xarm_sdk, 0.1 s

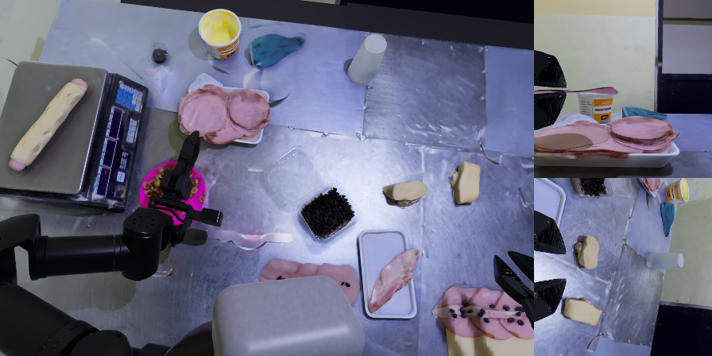R 272 -438 240, 75 34 -57, 40 -91 -1, 27. L 489 248 115, 99 -14 -6, -6 1 -100, 4. Camera 154 20 991, 28 4 -96, 14 -99 0
right.set_servo_cartesian([272.1, -438.1, 239.6, -178.8, -55.3, 22.8])
right.set_gripper_position(248)
left.set_servo_cartesian([489.1, 248.3, 115.1, -93.3, 0.0, -98.0])
left.set_gripper_position(34)

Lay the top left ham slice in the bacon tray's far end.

right.set_servo_cartesian([272.2, -438.1, 239.6, -178.8, -55.3, 22.9])
right.set_gripper_position(243)
left.set_servo_cartesian([479.8, 235.8, 112.7, -92.8, 0.1, -99.4])
left.set_gripper_position(0)
